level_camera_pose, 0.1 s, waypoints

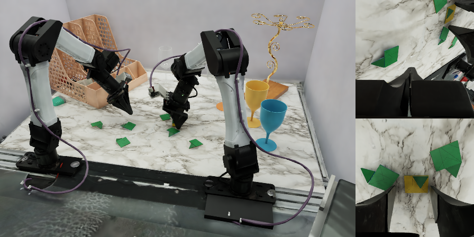R -2 667 970, -42 91 0, -1 -1 100, 57. L -181 619 967, 64 77 -2, 77 -64 -6, 0. Camera 687, 0 56 83, 100 0 0
R499667492458591500499499600057 L455655492564577498577436494000

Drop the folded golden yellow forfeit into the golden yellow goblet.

R499669494458591501498498600051 L455655491564577498577436494001
